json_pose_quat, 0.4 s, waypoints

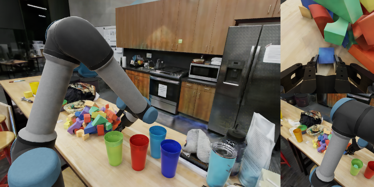R 471 88 28, -19 61 -77, 95 30 0, 30. Camera -145 -393 562, 84 42 -33, 46 -89 2
{"arm": {"position": [0.471, 0.088, 0.028], "rotation": [0.276, -0.557, -0.757, -0.201], "gripper": 0.030}}

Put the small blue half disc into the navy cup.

{"arm": {"position": [0.479, 0.059, 0.074], "rotation": [0.275, -0.561, -0.755, -0.200], "gripper": 0.000}}
